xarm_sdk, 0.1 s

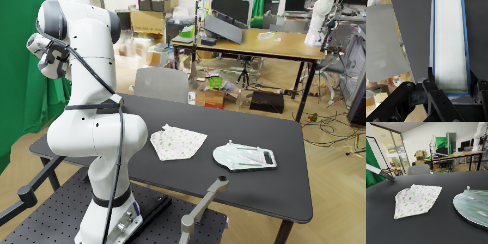R 510 501 237, 61 -17 -77, -74 22 -63, 44. Camera -403 -414 778, 77 32 -55, 39 -92 0
arm.set_servo_cartesian([510.0, 501.3, 237.1, -140.8, 0.6, -106.0])
arm.set_gripper_position(430)

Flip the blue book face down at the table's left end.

arm.set_servo_cartesian([462.4, 495.1, 187.2, -128.0, -0.2, -105.0])
arm.set_gripper_position(32)
